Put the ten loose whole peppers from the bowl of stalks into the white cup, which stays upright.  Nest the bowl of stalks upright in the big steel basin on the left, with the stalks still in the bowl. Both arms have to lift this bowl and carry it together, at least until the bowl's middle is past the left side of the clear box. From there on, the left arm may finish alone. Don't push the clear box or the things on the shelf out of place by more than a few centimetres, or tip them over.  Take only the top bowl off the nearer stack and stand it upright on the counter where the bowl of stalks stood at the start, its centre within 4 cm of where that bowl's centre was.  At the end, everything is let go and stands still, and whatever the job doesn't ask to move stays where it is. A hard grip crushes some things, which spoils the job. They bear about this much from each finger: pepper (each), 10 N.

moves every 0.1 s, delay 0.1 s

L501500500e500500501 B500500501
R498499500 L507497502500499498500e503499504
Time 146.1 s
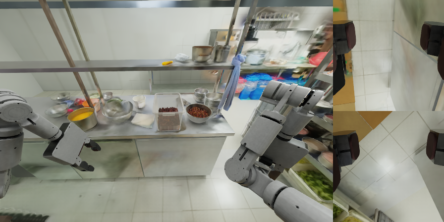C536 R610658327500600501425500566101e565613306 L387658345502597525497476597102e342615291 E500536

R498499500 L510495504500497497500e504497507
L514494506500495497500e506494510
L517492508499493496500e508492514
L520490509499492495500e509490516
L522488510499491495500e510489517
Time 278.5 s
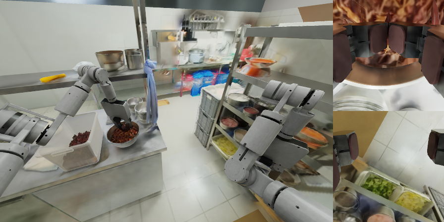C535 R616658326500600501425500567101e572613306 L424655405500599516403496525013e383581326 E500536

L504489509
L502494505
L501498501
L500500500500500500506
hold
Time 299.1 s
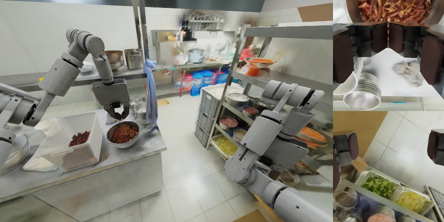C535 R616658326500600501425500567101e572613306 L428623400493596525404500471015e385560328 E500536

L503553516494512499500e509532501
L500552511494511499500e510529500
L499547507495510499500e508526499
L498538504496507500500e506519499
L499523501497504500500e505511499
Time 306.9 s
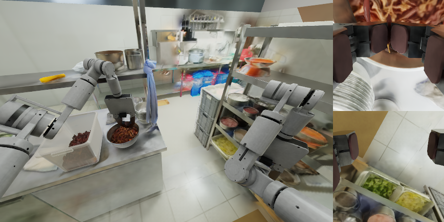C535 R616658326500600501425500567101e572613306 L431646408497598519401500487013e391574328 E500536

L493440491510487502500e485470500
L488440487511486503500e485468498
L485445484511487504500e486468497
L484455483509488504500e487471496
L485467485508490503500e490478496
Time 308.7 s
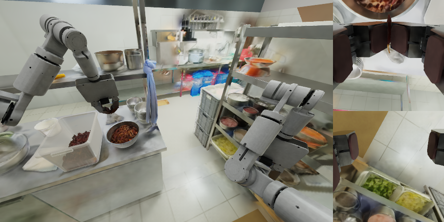C535 R616658326500600501425500567101e572613306 L409609401485590541409504458013e369557323 E500536

L424500506505501497500e439520470
L414500501505500498500e437522462
L408500494506500499500e438525454
L404501486507500500500e440527446
L402502478507499502500e445527440
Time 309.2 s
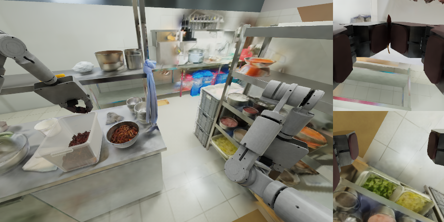C535 R616658326500600501425500567101e572613306 L367608401490586550408511463013e338568304 E500536

L403502471506498504500e452525436
L408503464506497505500e460524434
L415502460505497506500e468523434
L424503458504497507500e476519439
L435502460503497506500e483516445
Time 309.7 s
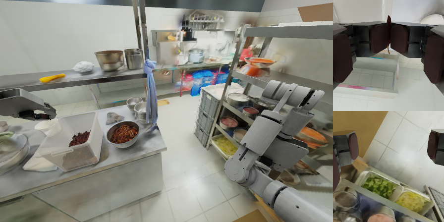C535 R616658326500600501425500567101e572613306 L321609385481579558408506462013e316580273 E500536

L448502464502498505500e489512454
L463500472501498504500e493509466
L479501483501498503500e497505481
L492500494e499502492
L499501498
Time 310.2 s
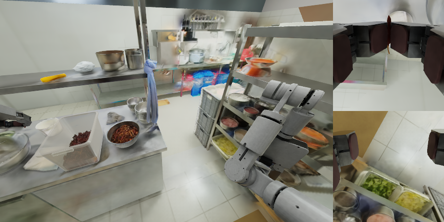C535 R616658326500600501425500567101e572613306 L301609371473576560409500459013e311585254 E500536

hold
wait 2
L499500505e500500502
L497502518501501499500e501500506
L494504533503502498500e502502509
L491509547504502497500e504503512
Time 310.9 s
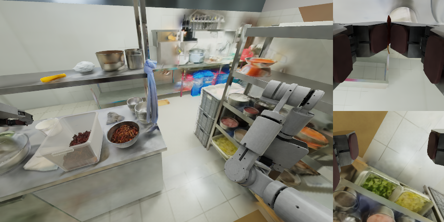C535 R616658326500600501425500567101e572613306 L301609376475574562408502460013e312586255 E500536

L485516556504501497500e505504516
L478523561505500498500e507507519
L472533562505499499500e508510519
L466545557503498500500e510512520
L461553550502497501500e511514520
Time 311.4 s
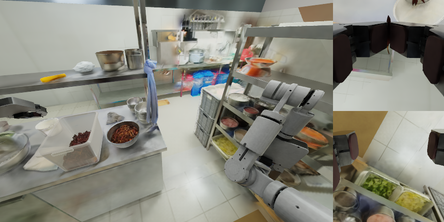C535 R616658326500600501425500567101e572613306 L289619407477568569408509461013e315589263 E500536

L458560541502496503500e512516517
L458562529501495504500e512518514
L461561518499496504500e511517513
L468554511499497504500e510514511
L475542505499497504500e508511507
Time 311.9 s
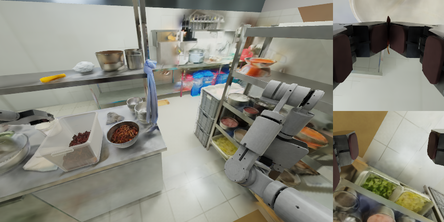C535 R616658326500600501425500567101e572613306 L266647425468565569411504455013e320596271 E500536

L486526501499498502500e505507504
L496511500e502503502
L500503500
hold
hold
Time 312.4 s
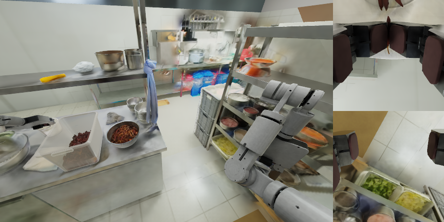C535 R616658326500600501425500567101e572613306 L261657425464564568412500453013e322599273 E500536

hold
L500501500500500500523
L500501500500500500523
L500500499499500500508
L500498499
L501498500
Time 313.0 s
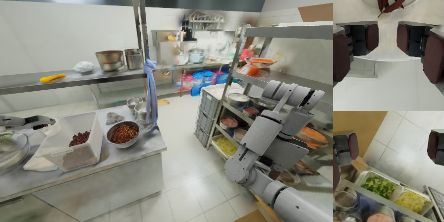C535 R616658326500600501425500567101e572613306 L261657425464565567412500453031e322599273 E500536

L501499499500500500509
L500499498
L500499498500500501505
L501498497500500501482
L502497496500500500481
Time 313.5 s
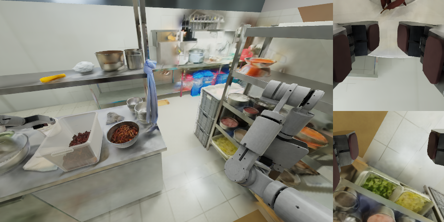C535 R616658326500600501425500567101e572613306 L262656425464564568412500453025e322599273 E500536

L501498497500500500505
hold
hold
hold
hold
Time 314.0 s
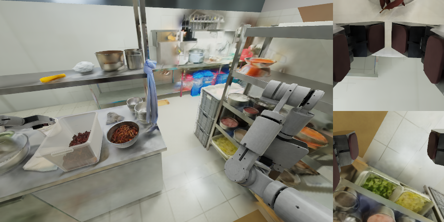C535 R616658326500600501425500567101e572613306 L262655424464564568412500453015e321599271 E500536

hold
hold
hold
L500500500500500500506
hold
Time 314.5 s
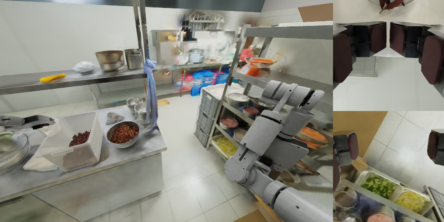C535 R616658326500600501425500567101e572613306 L262655424464564568412500453014e321599271 E500536

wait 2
L502496500500501499500e499499500
L510484499500501498500e497495499
L521469496501502497500e494491496
L531454492501503496500e492487492
L536446484500503495500e490484491
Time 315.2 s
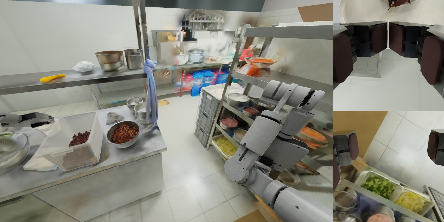C535 R616658326500600501425500567101e572613306 L268648422468566568411502455014e320597270 E500536

L539440475500504496500e489483488
L540442464499504497500e489484484
L539447454497504498500e490485483
L536454447497503500500e491487483
L530463442496501501500e492490481
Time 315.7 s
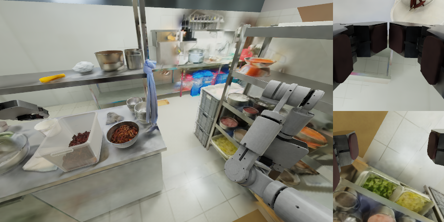C535 R616658326500600501425500567101e572613306 L290621404477571567408507461014e315589263 E500536

L523473440495500502500e493492482
L517480443496500502500e495495483
L511488450497499502500e496498485
L506493462497498502500e497499490
L503497478498499502500e499498495
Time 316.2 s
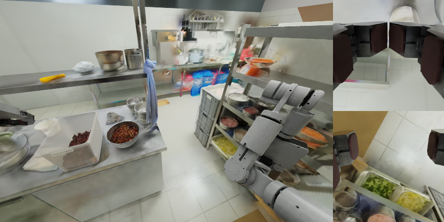C535 R616658326500600501425500566101e572613306 L300611375475575561408501460014e312586254 E500536

L501497492e499499498
L500499498
hold
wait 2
L504500503e501499504
L513500510499501498500e502497513
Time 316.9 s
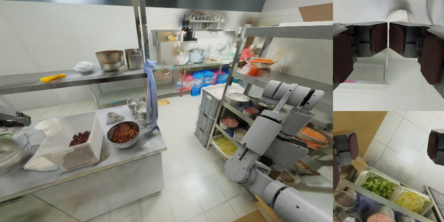C535 R616658326500600501425500567101e572613306 L301609371473575560409500459014e312585255 E500536

L526500520499502496500e504494524
L539499528499502494500e507491535
L553499534498502493500e512487545
L564499537496503492500e517483554
L574498538495503492500e524480559
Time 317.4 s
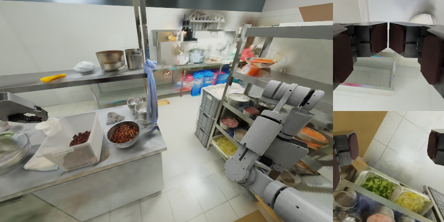C535 R616658326500600501425500567101e572613306 L320609384483579558408508462014e316581270 E500536

L583497536494503493500e531478562
L590497531494503494500e538476562
L594497525493502495500e545475560
L595498518492502497500e552473558
L595498511492501498500e558472552
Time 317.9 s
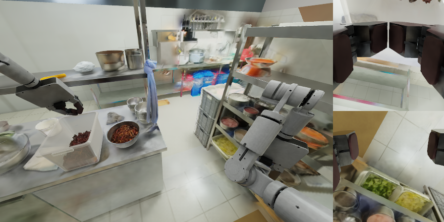C535 R616658326500600501425500567101e572613306 L365609399495587548408515463014e334569301 E500536

L592499503492500500500e561473546
L586500496492500502500e564474539
L579501491493500503500e564477532
L571501488494499503500e561480524
L562502486495499504500e556483518
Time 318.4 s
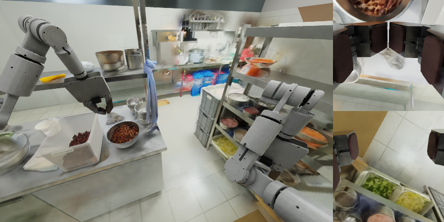C535 R616658326500600501425500567101e572613306 L409609398493593536409509460014e365557322 E500536

L551502485496499504500e550486512
L539502486497499504500e541489508
L528502489498499503500e531492505
L516501493e518495502
L506500497e508498501
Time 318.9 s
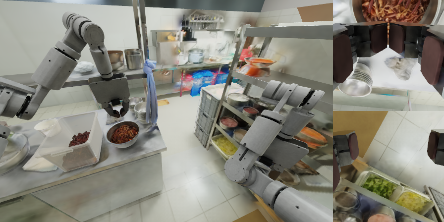C535 R616658326500600501425500567101e572613306 L431610391487595530410501457014e386551327 E500536

L501500500
hold
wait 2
L502504502499501500500e503502501
L506514509498504499500e506510502
L511528516496509498500e507521503
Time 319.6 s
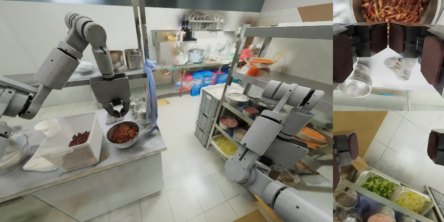C535 R616658326500600501425500567101e572613306 L431611392487595529409500458014e387552328 E500536

L512542520494512498500e509530504
L511552521493513498500e511535503
L509559519493514498500e510538502
L506562515493513498500e509538500
L502559510494512499500e508534499
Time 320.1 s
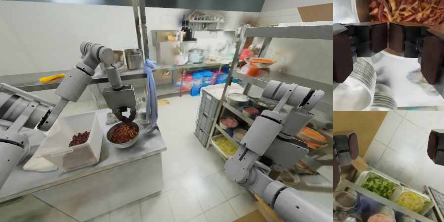C535 R616658326500600501425500567101e572613306 L436635403496598522402500481014e392567329 E500536

L500549505495509499500e506527498
L499531501497505500500e504517498
L500513499e503507499
L501503499
hold
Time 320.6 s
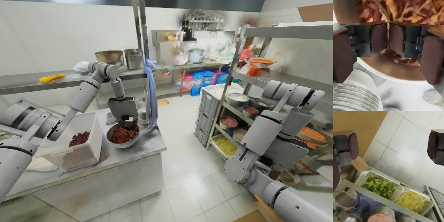C535 R616658326500600501425500567101e572613306 L436652405498599515400500492014e394578328 E500536

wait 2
L503504497500499500514
L506508495500497500514
L507508494500497500500
L504509496
L501510499
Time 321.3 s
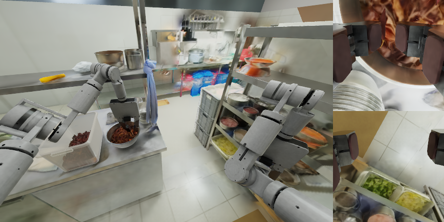C535 R616658326500600501425500567101e572613306 L438654404498599516401500489025e395579328 E500536

L500507500
L500505500
L500506500
L497504500
L494501499
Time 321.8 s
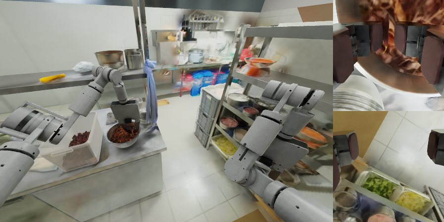C535 R616658326500600501425500567101e572613306 L439657403499599516401500489026e395582328 E500536

L494501499
L496501500
L496500500
L496500499
L496501499
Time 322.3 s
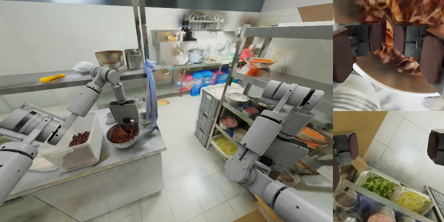C535 R616658326500600501425500567101e572613306 L437657403499599516401501489026e393582327 E500536

L496500500
L496500500
L496500499
L498500499
L498501500
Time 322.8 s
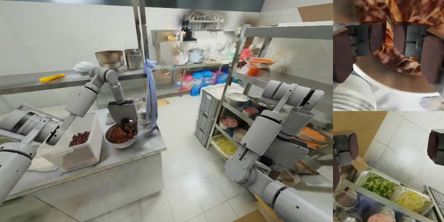C535 R616658326500600501425500567101e572613306 L435657403499599517401500489026e391583327 E500536

L497501500
L497500500
L498500499
L498500499
L497500500
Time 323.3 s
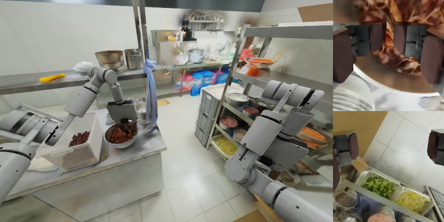C535 R616658326500600501425500567101e572613306 L434657403499599516401500489026e390583327 E500536

L497500500
L497501499
L498501499
L498500500
hold
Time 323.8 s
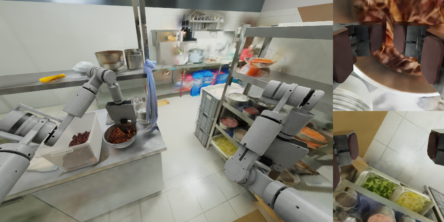C535 R616658326500600501425500567101e572613306 L432657403499599516401500489026e389583327 E500536

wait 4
L500497500
L500494500
L501496500
L502498500
L503500500
L503500501
L503500501
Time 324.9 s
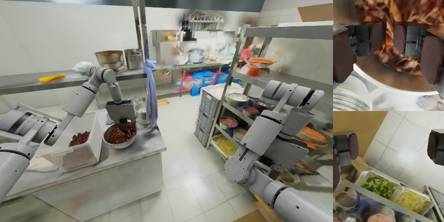C535 R616658326500600501425500567101e572613306 L432657402498599516401500489026e389583327 E500536

L503500500
L503500500
hold
L501501500
L500502500
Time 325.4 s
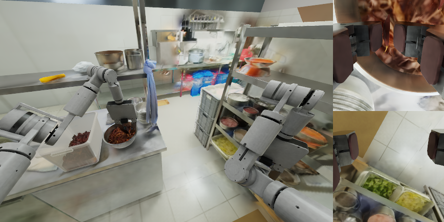C535 R616658326500600501425500567101e572613306 L433657402499599516401500489026e390582327 E500536

L500503500
L500503500
L501503500
L500503500
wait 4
L501501500
L501502500
L500503500500500500495
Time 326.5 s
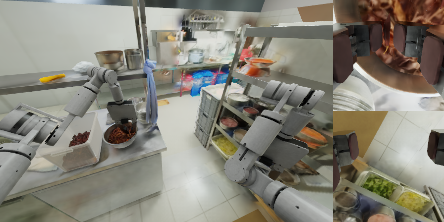C535 R616658326500600501425500567101e572613306 L434657403499599516401500489026e390583327 E500536

L500504500500500500495
L500505500499500500496
L500505500499500500495
L500504500
L500503500
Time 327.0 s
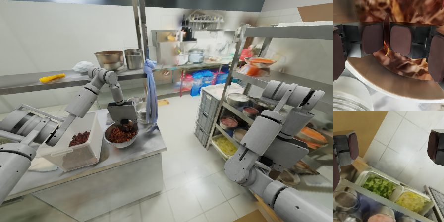C535 R616658326500600501425500567101e572613306 L433659403499599516401500489010e391583327 E500536

hold
hold
L500499500
L500497500
L500497500
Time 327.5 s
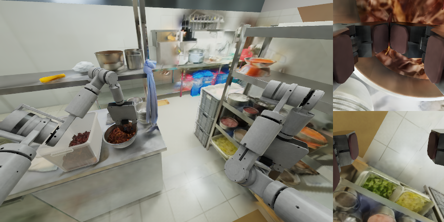C535 R616658326500600501425500567101e572613306 L434659403499599516401500489013e391584327 E500536

L500497500
L500497500
L500497500
L500493500
L501490500500500500505
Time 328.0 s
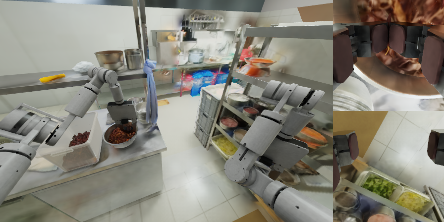C535 R616658326500600501425500567101e572613306 L433658403498599515401500489014e391582327 E500536

L500489504
L499489508
L499489510
L500490510
L500494505
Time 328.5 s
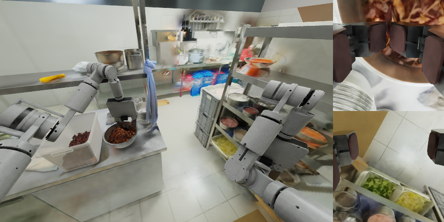C535 R616658326500600501425500567101e572613306 L433653405498599515401500489014e393578328 E500536

L500498501
hold
hold
L500493500501499500500e497498500
L499475499503495500500e493489501
L496454497505491500500e490477501
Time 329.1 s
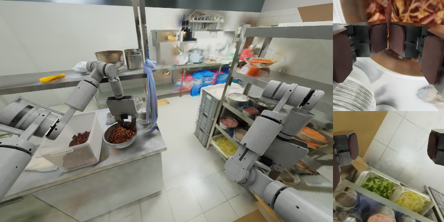C535 R616658326500600501425500567101e572613306 L433650406497599516401500487013e393575328 E500536

L492439493507488501500e488467501
L489434488508486502500e487462499
L486436484508486503500e488460498
L484444482507487503500e489463496
L485456484506490503500e491470496
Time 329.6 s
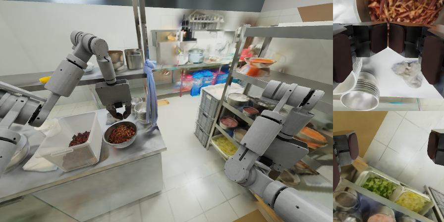C535 R616658326500600501425500567101e572613306 L428619400490596526407500463013e388559328 E500536

L489474490504494502500e494481497
L495490497e498492499
L499497500
hold
hold
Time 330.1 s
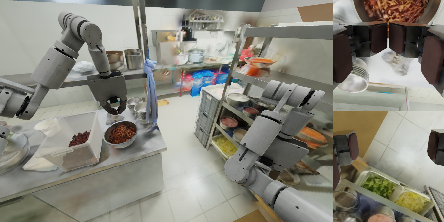C535 R616658326500600501425500567101e572613306 L425609397486594530410501456013e384552327 E500536

hold
L497500501e497500500
L487499504501501499500e487503498
L473498509502501497500e473507495
L459498512503502496500e460511491
L446498513504502496500e449514486
L434499512506501496500e441518479
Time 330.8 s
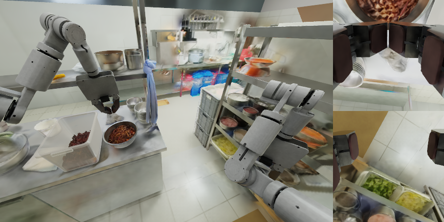C535 R616658326500600501425500567101e572613306 L411609400490594533409505459013e371555323 E500536

L423499509507501497500e435522471
L413499503508501498500e433525463
L405500496509500499500e433528454
L401502488509499501500e436529446
L400502479509498504500e442529439
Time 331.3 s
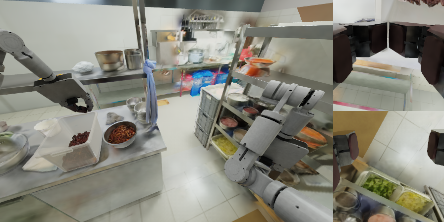C535 R616658326500600501425500567101e572613306 L368608402494588547408513463013e339567305 E500536

L401502470508498505500e450528435
L406503463507497506500e458527432
L413504459506497508500e466524432
L423503457505497508500e474521436
L435502458504497507500e482518443
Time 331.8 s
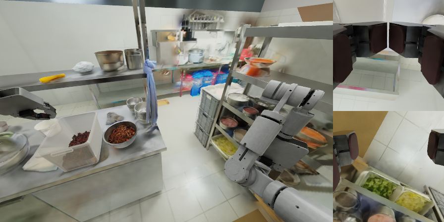C535 R616658326500600501425500567101e572613306 L321609385483580558408507462013e317580273 E500536

L449502463503497507500e488513453
L463502471501497506500e493509465
L479501483500499503500e497504481
L492500494e499502492
L498500499
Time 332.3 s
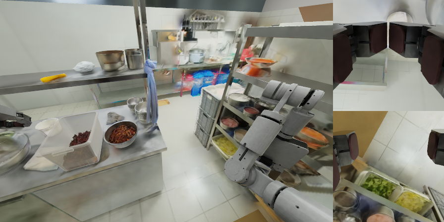C535 R616658326500600501425500567101e572613306 L301610371474576559409500459013e311585254 E500536

hold
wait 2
L506500503e501499504
L522501512499501497500e503496516
L544502524498502494500e506491532
L565502532497503491500e511486547
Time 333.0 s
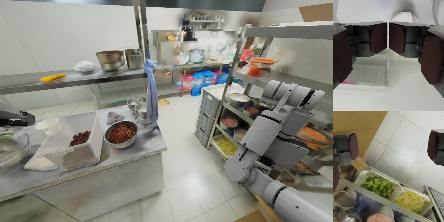C535 R616658326500600501425500567101e572613306 L307610374476577559408503460013e313583259 E500536

L582501535495504490500e518481558
L595501532493504491500e526476566
L604499526492503493500e535471570
L608499518490502494500e544468570
L606498508489502496500e552466566
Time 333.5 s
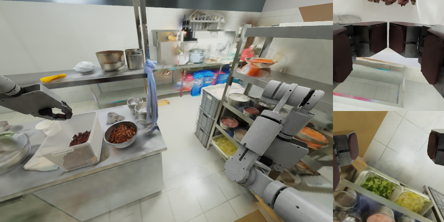C535 R616658326500600501425500567101e572613306 L354611389492586550408514462013e326572289 E500536

L600497499490501499500e558466559
L591497491491499502500e561468550
L579498485492499504500e561470541
L566498483493499505500e557474532
L551498484495498505500e549479523
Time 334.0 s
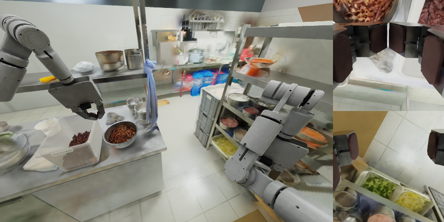C535 R616658326500600501425500567101e572613306 L400610386491594534409507458013e353557316 E500536

L537498486497498504500e538484515
L521499491498499503500e522491508
L508500497e509496503
hold
hold
